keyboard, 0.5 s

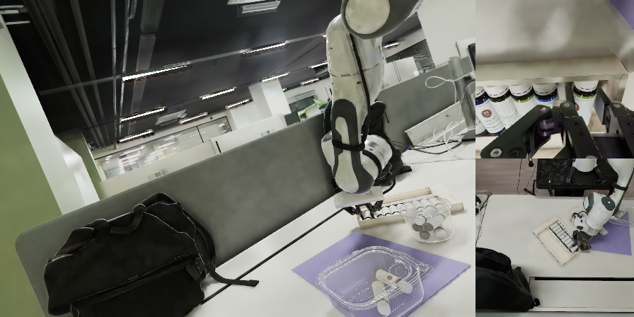R 325 395 854, 17 94 30, -87 0 49, 23. Camera 413, -2 5 100, 93 36 0

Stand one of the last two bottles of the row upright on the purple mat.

> a20 r79 s11 k6 e3 j6 x23
